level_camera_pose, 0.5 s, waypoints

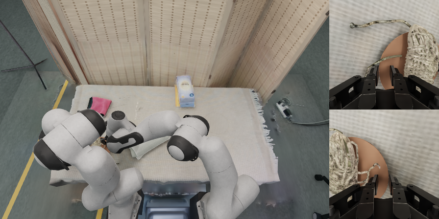R -319 1161 431, -31 94 -14, 91 34 24, 21. L -467 1158 392, 26 96 9, 92 -28 27, 22. Camera 1203, 2 86 52, 100 -3 0
R420790358469594486591534524021 L383789348526596509592472527022

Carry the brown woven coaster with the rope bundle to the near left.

R417790359469594490591533526021 L389793350531595509591468527022
